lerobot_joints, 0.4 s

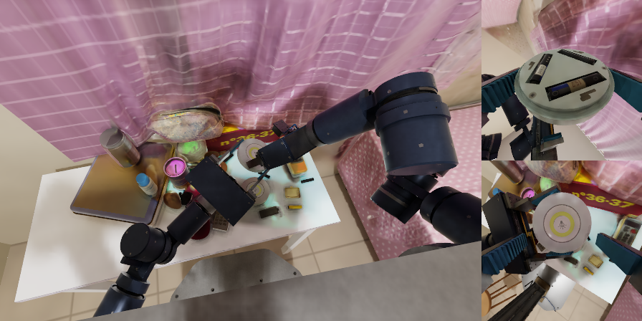R joints 144 -91 37 119 44 -111 -121, 420 -119 236, 30 42 -85, 47 -85 -25, 92. L joints -65 -117 131 -98 -69 23 -63, 440 -95 206, 58 -80 17, 76 60 25, 91. Torso joints 557. Base. Head -10 60. Camera 151 -12 701, 49 -8 -87, -17 -99 0
{"right_j1.pos": 143.5, "right_j2.pos": -91.3, "right_j3.pos": 37.4, "right_j4.pos": 118.9, "right_j5.pos": 44.1, "right_j6.pos": -110.8, "right_j7.pos": -120.8, "right_grip.pos": 100, "left_j1.pos": -65.3, "left_j2.pos": -116.8, "left_j3.pos": 131.1, "left_j4.pos": -98.1, "left_j5.pos": -69.3, "left_j6.pos": 23.5, "left_j7.pos": -62.7, "left_grip.pos": 99, "t1.pos": 556.6, "forward.pos": 0.0, "left.pos": 0.0, "turn_left.pos": 0.0, "pan.pos": -9.9, "tilt.pos": 60.1}

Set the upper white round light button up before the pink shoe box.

{"right_j1.pos": 142.5, "right_j2.pos": -91.3, "right_j3.pos": 36.2, "right_j4.pos": 119.3, "right_j5.pos": 42.5, "right_j6.pos": -110.5, "right_j7.pos": -120.9, "right_grip.pos": 100, "left_j1.pos": -65.5, "left_j2.pos": -117.0, "left_j3.pos": 131.0, "left_j4.pos": -98.1, "left_j5.pos": -69.3, "left_j6.pos": 23.6, "left_j7.pos": -62.5, "left_grip.pos": 82, "t1.pos": 556.6, "forward.pos": 0.0, "left.pos": 0.0, "turn_left.pos": 0.0, "pan.pos": -9.9, "tilt.pos": 59.9}
